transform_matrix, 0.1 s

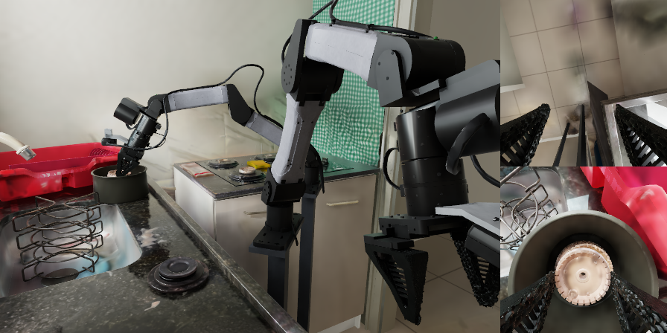R 548 92 83, 43 30 -85, 56 -83 -1, 72. L -274 573 137, -19 26 -95, 80 60 0, 94. Camera -186 922 348, 33 -91 -23, -94 -34 0
right matrix: 0.709 0.561 0.427 0.548 0.477 -0.828 0.297 0.092 0.520 -0.007 -0.854 0.083; gripper: 0.072
left matrix: -0.565 0.803 -0.191 -0.274 0.758 0.597 0.265 0.573 0.327 0.005 -0.945 0.137; gripper: 0.094

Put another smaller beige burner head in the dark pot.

right matrix: 0.716 0.547 0.434 0.551 0.463 -0.837 0.291 0.091 0.523 -0.007 -0.852 0.074; gripper: 0.058
left matrix: -0.565 0.803 -0.191 -0.274 0.758 0.596 0.265 0.573 0.326 0.005 -0.945 0.137
